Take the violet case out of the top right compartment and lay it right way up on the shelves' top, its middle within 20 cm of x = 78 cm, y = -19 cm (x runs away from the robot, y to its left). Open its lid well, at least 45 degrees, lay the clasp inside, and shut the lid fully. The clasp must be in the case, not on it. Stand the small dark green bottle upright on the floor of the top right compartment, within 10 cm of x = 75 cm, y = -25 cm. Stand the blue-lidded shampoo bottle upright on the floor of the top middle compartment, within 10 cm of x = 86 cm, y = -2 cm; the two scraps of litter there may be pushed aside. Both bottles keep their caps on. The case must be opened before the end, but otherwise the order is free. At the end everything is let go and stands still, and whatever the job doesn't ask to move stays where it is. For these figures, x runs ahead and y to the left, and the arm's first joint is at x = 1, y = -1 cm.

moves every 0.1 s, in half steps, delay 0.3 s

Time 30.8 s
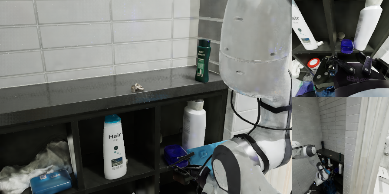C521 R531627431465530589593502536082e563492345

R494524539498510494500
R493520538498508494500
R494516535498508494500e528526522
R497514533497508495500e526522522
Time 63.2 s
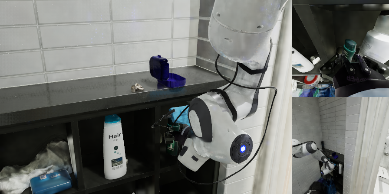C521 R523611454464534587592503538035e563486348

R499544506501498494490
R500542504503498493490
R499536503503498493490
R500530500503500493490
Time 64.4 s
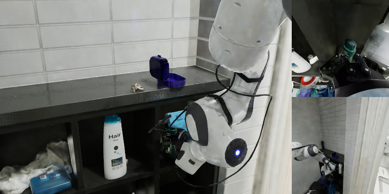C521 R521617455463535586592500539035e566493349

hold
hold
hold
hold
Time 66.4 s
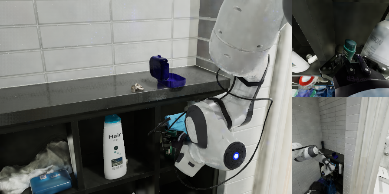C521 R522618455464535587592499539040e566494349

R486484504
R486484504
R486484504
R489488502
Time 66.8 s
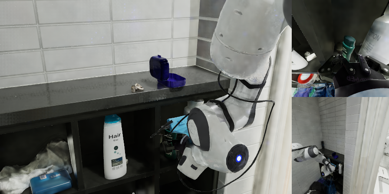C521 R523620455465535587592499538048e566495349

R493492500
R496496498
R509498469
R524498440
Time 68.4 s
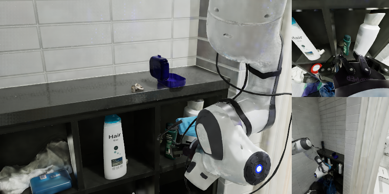C521 R527606431474539588596504526048e557471336

R480352458465548494500
R479358456464548495500
R477362456462546496500
R474372462462544500500
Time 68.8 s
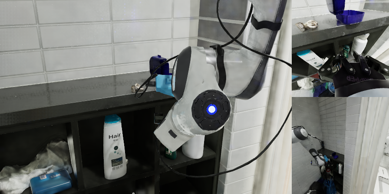C521 R521582428498550586600507499048e560448333

R476378470463544502500
R481402481467544504500
R478422488469544508500
R473448498471544514500
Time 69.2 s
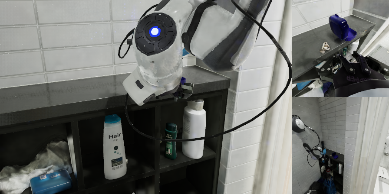C521 R515562423518563576596506472048e567433332

R470464505473544517500
R467478511475544520505
R466484517476544522505
R462494519477544524506
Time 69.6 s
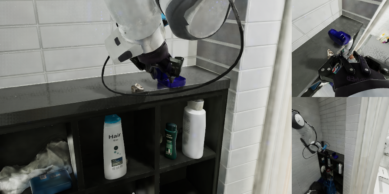C521 R513550421529573562586509449048e572428333

R459502521477544527500
R457510522477544527500
R457512522479544527500
R456512523480546529500
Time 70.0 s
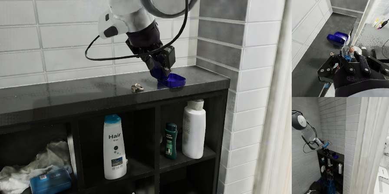C521 R510546422533582548570513430055e574429337

R456512523480546529500
R453510523480548532506
R454510524480548532506
R454508524480548532506
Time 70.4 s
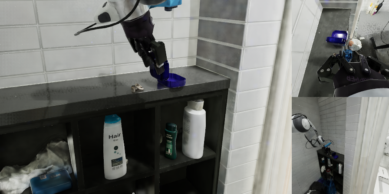C521 R507546425531589534550515415055e574432342

R454508524480548532500
R453508523480548532500
R453506523480548532500
R455506522482544531504
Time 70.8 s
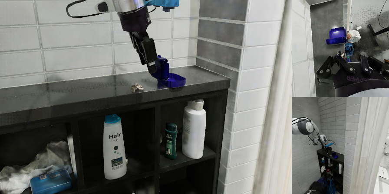C521 R503546427524595521526514404063e575436347

R457504522484540527500
R462504519484534524500
R464502518484532524500
R463502516484530524500
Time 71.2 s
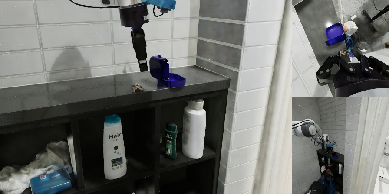C521 R499547430514598510502510401067e576440351

R464500518484530524500
R469500518488522519500
R474502514491514515500
R479502511493508511500
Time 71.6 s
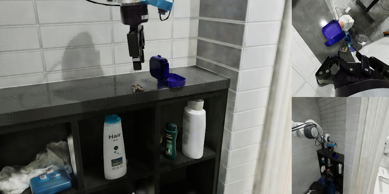C521 R496547431507600503485504401067e577442353

R479502508495504510500
R480502510496502509500
R480500510496502509500
R486502511497500507500
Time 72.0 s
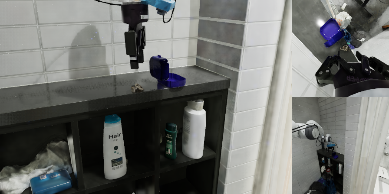C521 R495547432504600501480502402067e578443354

R489502509499500506500
R494502506
R497502502
hold
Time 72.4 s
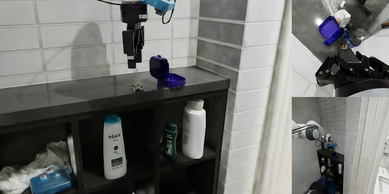C521 R493547433501600500478500402067e578444355

hold
hold
hold
hold
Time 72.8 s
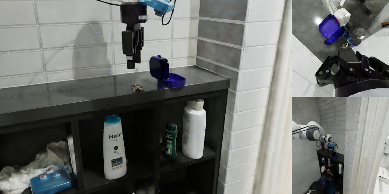C521 R493547433500600500478500402067e578445356

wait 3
R509528499
R512550500
R514556500
R513560501
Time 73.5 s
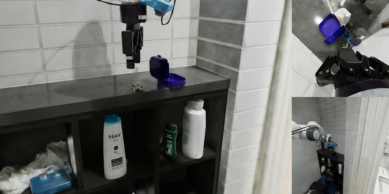C521 R492547433500600500479500402067e578446356

R511554502
R509544504
R508536502
R507530503
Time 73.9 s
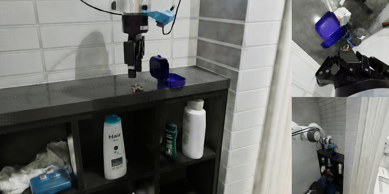C521 R494556433500600499479499402067e577448357

R507520503
R508518505
R506518506
R506520506
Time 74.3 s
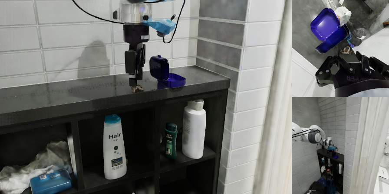C521 R494561433499600499479499402067e577451358

R506522506
R504518507
R504512507
R504506507
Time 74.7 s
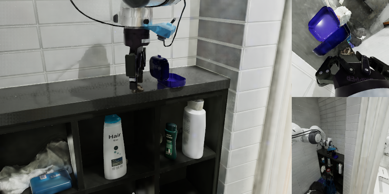C521 R494563432499600499478499402067e577452358

R503502508
R503502508
R503502508
R503502508
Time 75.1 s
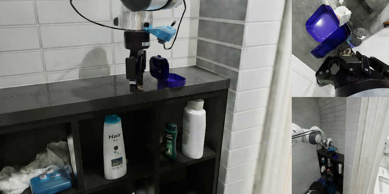C521 R494564432499600499478499402067e577452358

R503502508
R500502504
hold
hold
hold
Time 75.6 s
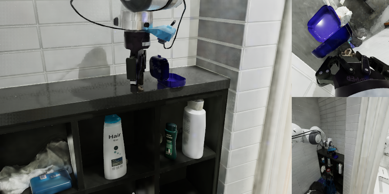C521 R495564433500600500479500402067e577453358

hold
hold
hold
hold
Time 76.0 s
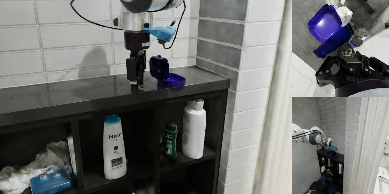C521 R494565433500600500480500402067e577453358

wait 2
R502500499499500498460
R502500499499500498460
R502500499499500498460
R503500498497500499460
R503500498497500499460
R503500498497500499460
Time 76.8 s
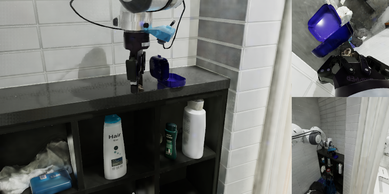C521 R494565433500600500479500402049e577453358

R503500498499500498460
hold
hold
hold
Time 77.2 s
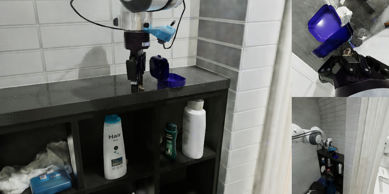C521 R495565433500600500479500402049e577453358

hold
R497464499502488503490
R497428499506474506490
R499386498509460511490
R505356497512452511490
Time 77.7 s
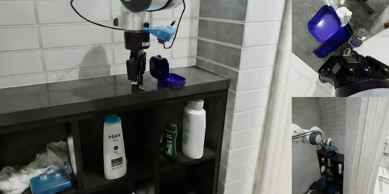C521 R495564433500600500480500402049e577452358

R529356501513446513490
R553370505513444513490
R576404511513444513490
R592432518515446512490
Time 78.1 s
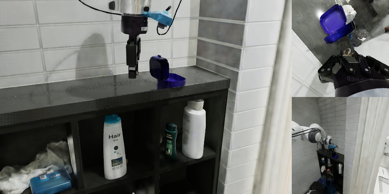C521 R492548436495600504499504400049e581445358

R580460511511458510490
R583480511511460510490
R582488514513460509490
R577492517513462509490
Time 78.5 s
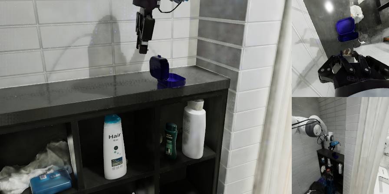C521 R501536441487599507522509403049e591434358

R579508521511464510490
R577522520511464510490
R570530517511468510490
R548542505509478506490
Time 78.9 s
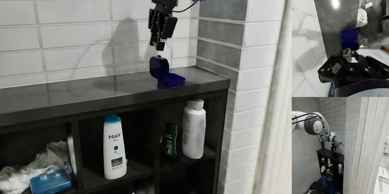C521 R512536446483598508538514409049e599430360

R525544498506486506490
R505544492505490504490
R496540493505492504490
R497534495505494504490
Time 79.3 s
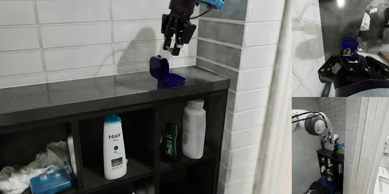C521 R521542449480598508547517414049e605430363

R500526500507494503490
R501522502507496503490
R501518502507496503490
R502518503507496503490
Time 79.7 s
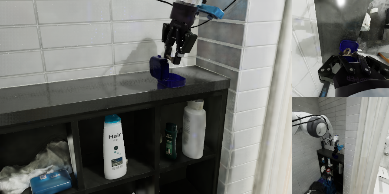C521 R521548448479598507549516414049e605432364

R502518503507496503490
R504514502507496503490
R505510504507498503490
R505504504507498503490
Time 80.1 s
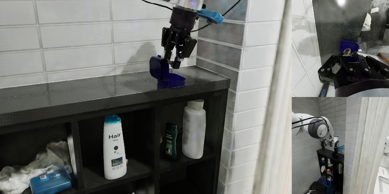C521 R520550448479598507549517415049e604434365

R505500504507498503490
R506500506507498503490
R507500503506498501490
R508500502
